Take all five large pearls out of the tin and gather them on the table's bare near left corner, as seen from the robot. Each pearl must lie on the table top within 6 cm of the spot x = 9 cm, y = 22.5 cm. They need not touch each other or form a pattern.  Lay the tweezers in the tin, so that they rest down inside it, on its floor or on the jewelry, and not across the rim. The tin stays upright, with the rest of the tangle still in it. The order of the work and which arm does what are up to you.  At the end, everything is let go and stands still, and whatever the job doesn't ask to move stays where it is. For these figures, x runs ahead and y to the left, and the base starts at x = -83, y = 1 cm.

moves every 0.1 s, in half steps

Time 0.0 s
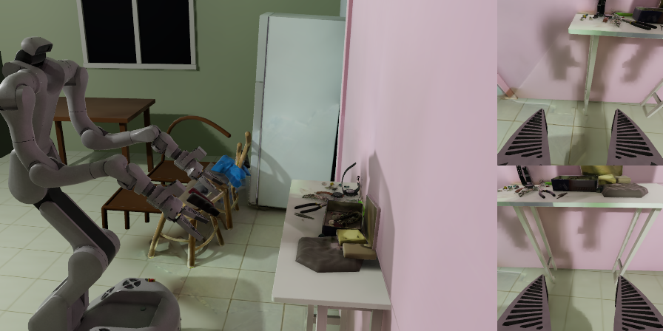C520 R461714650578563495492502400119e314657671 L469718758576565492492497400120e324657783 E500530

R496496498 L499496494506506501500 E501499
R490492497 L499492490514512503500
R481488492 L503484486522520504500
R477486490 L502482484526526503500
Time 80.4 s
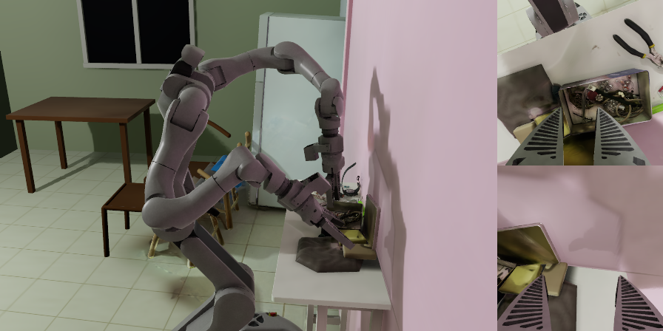C520 R577673564578563503503502400119e445652556 L578678633511599494547500588059e535549699 E500530

hold
hold
hold
hold
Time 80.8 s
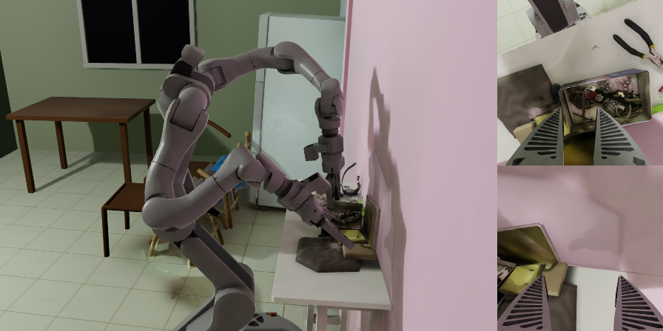C520 R577673564578563503503502400119e445652556 L578678633511599494547500588059e535549699 E500530

done
